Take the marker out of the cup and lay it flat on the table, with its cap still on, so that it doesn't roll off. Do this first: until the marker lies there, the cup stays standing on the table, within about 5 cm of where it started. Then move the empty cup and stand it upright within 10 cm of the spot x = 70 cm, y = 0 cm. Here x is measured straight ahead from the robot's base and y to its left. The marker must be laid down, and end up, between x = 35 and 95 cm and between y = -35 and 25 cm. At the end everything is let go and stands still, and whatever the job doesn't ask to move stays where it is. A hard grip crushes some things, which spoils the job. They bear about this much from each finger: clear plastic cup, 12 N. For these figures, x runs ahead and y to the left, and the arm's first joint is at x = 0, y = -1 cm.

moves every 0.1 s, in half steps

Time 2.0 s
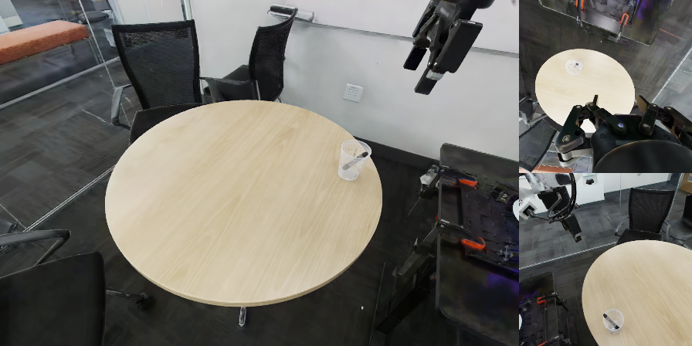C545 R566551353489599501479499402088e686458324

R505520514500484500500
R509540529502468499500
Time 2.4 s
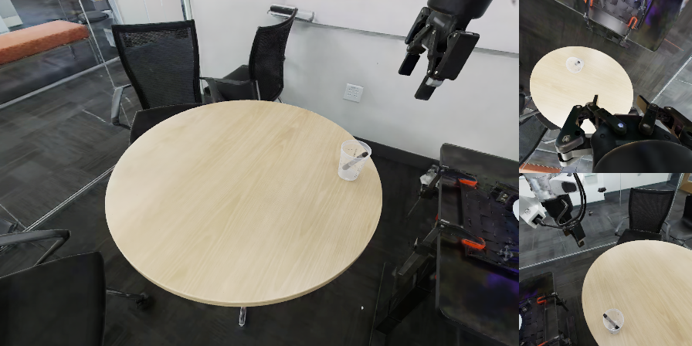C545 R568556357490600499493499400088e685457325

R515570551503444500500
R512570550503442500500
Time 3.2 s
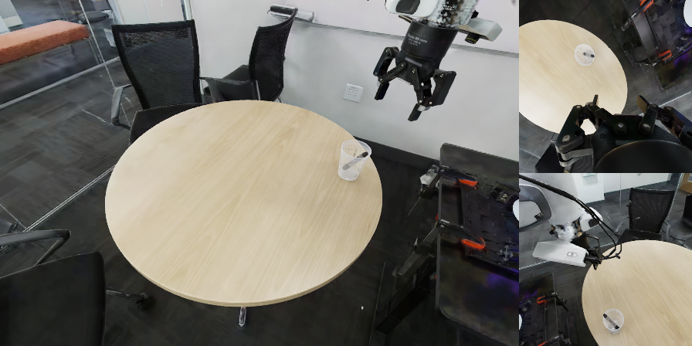C545 R573576371493600496546500411088e675455334

R511568549503442500500
R511568552503442500500
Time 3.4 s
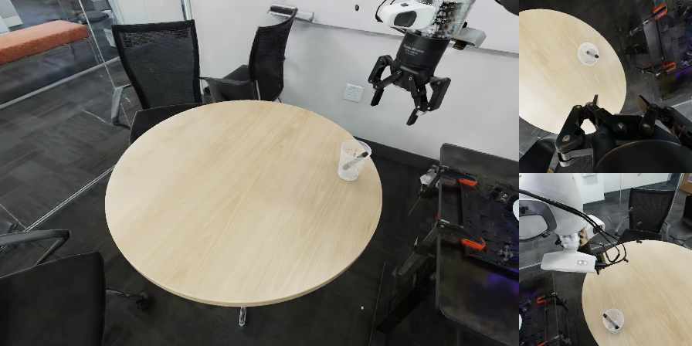C545 R575581374494600495558500419088e672454336

R511568552503442500500
R509570553504442499500
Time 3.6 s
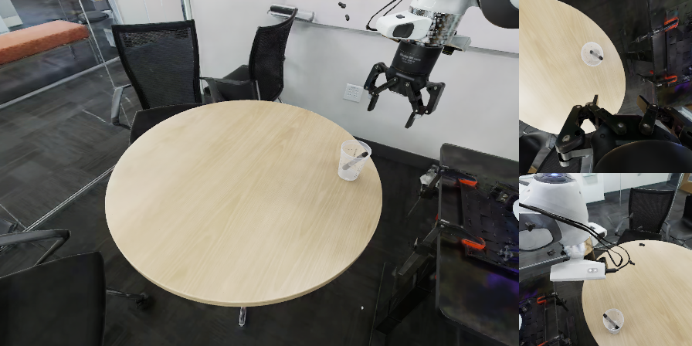C545 R576586378495600495569500428088e667454339

R509570553504442499500
R507570553504442499500
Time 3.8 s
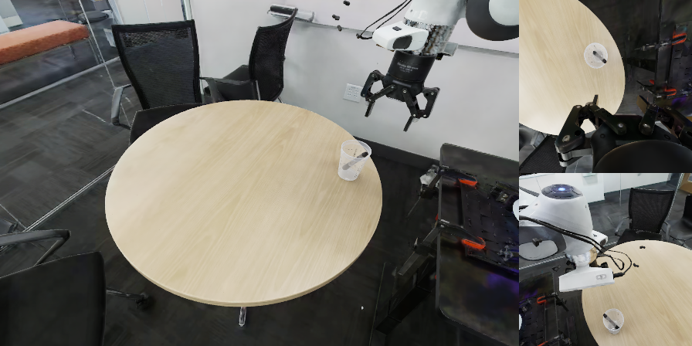C545 R578592381496600495579500439088e663454341

R505568554503442500500
R504566555503442500500
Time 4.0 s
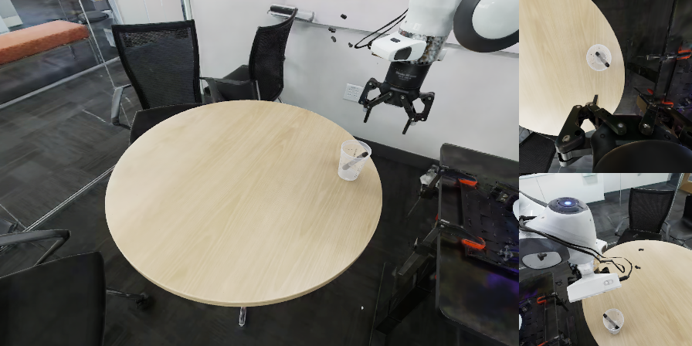C545 R580597384497600495587500451088e658455342

R500566558503442500500
R500566561504444499500
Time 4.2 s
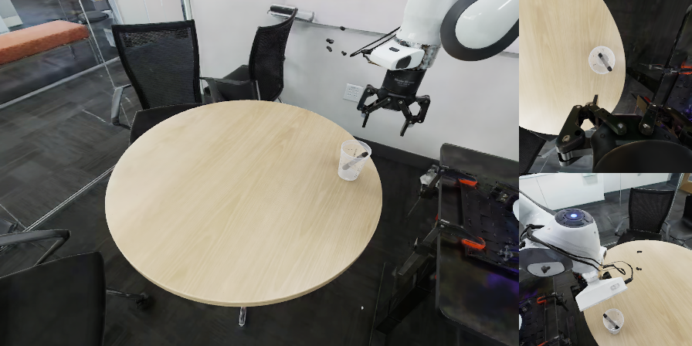C545 R581602388498600494593500464088e652455344

R500564558504446499500
R498558555504452499500
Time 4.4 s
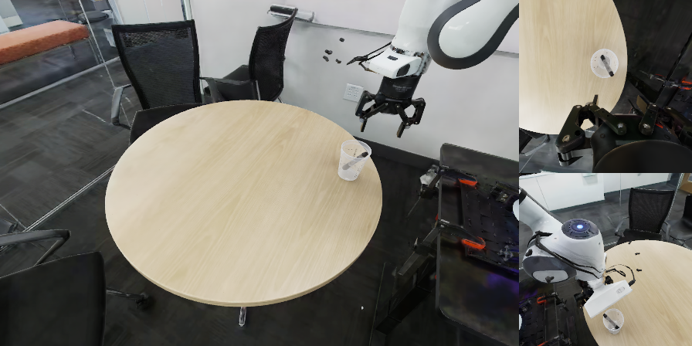C545 R582606391499600495597500476088e646457345

R497550548503460500500
R493532538503472500500
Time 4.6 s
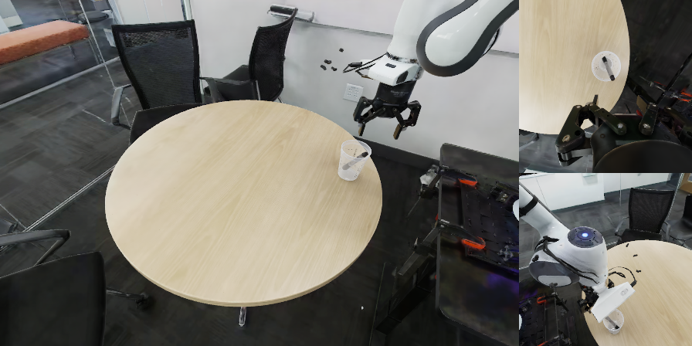C545 R583610393500600495599500486088e641458346

R493526535503478500500
R494520532501480502500
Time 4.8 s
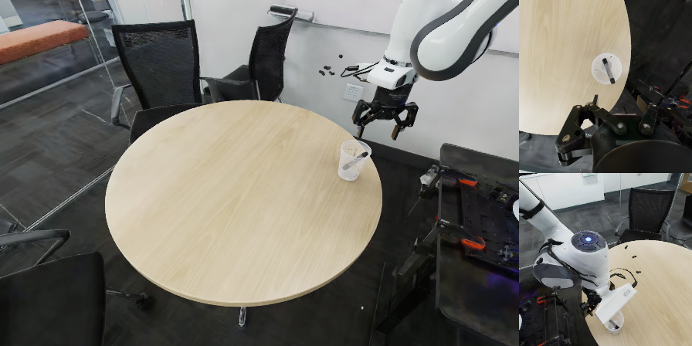C545 R583612394501600495600499491088e638459347

R492518531503482503500
R494516529503482503500
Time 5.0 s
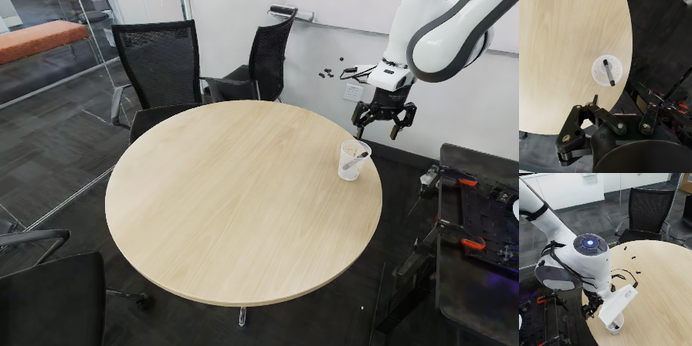C545 R583613396501600496600499495088e637460347

R493516525501484502500
R491516524501484502500
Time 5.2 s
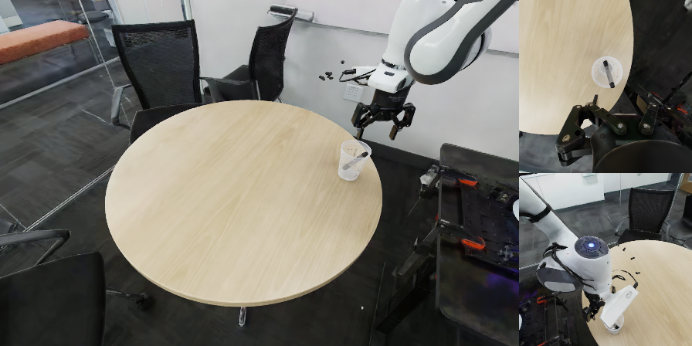C545 R584615397501600496600499499088e635460348

R491516524501486502500
R490512522501488502500
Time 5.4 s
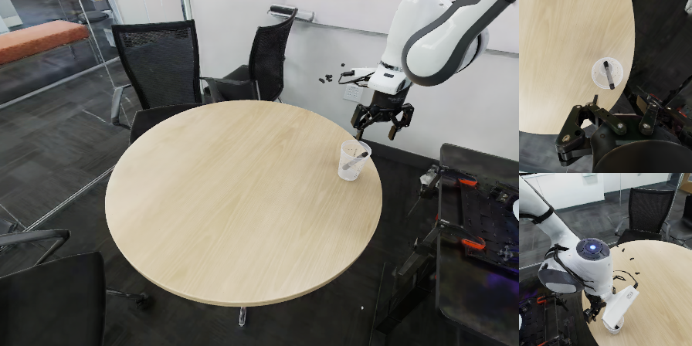C545 R584616398502600496600499503088e634461348

R490508519501492502500
R489504515
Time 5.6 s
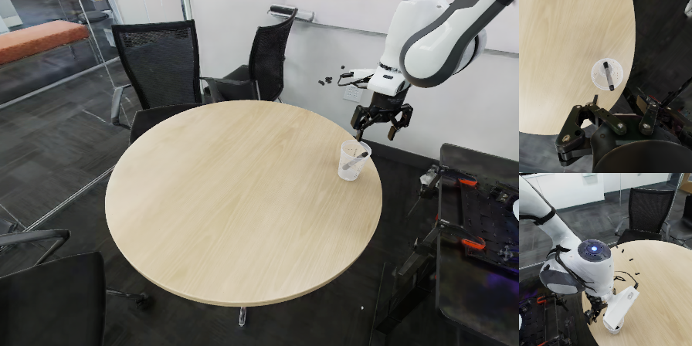C545 R584617398502600496600498504088e633461348

R488500513
R489498512
